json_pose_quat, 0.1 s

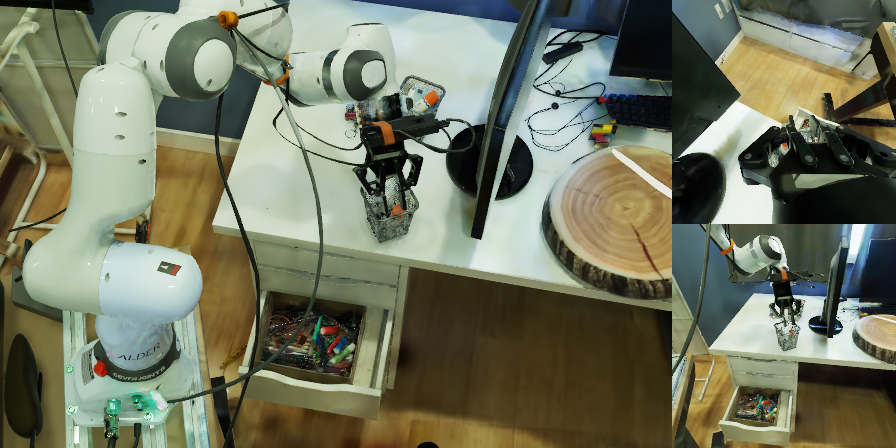R 491 225 158, 3 -64 -77, -100 -7 1, 33. Camera 183 -659 1476, 12 55 -83, 98 -21 0
{"arm": {"position": [0.491, 0.225, 0.158], "rotation": [0.236, 0.689, -0.641, 0.243], "gripper": 0.033}}

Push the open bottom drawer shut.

{"arm": {"position": [0.470, 0.192, 0.154], "rotation": [0.212, 0.674, -0.686, 0.174]}}
